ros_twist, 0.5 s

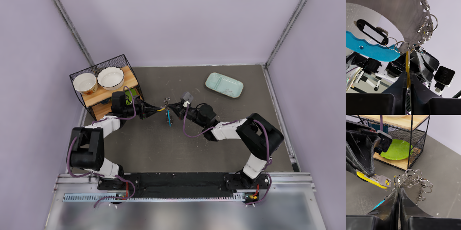R 324 52 182, 54 84 7, 84 -54 5, 2. L 307 112 178, 33 -91 -25, 54 -4 84, 4. Camera -165 16 960, 49 3 -87, 0 -100 -3

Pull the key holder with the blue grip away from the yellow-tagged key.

right_twist: {linear: {x: 0.000, y: -0.001, z: -0.001}, angular: {x: 0.00, y: 0.00, z: 0.00}}
right_gripper: {position: 0.000}
left_twist: {linear: {x: -0.001, y: 0.000, z: 0.000}, angular: {x: 0.00, y: -0.01, z: -0.01}}
left_gripper: {position: 0.000}
